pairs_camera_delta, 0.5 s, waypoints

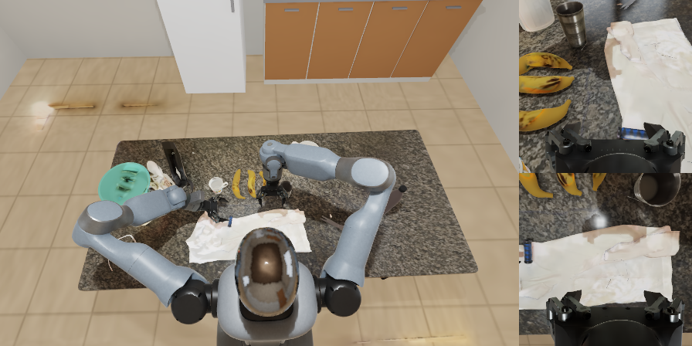R 54 144 1174, 2 73 69, 100 -3 0, 87. L -150 185 1307, 67 28 68, 7 90 -44, 90. Camera 1280, -1 -51 -86

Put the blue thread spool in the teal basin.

R: position x=+0 y=+0 z=+0 grip=-1 | L: position x=-17 y=+35 z=-6 rotation rx=-4.5 ry=-1.9 rz=+11.0 grip=+1
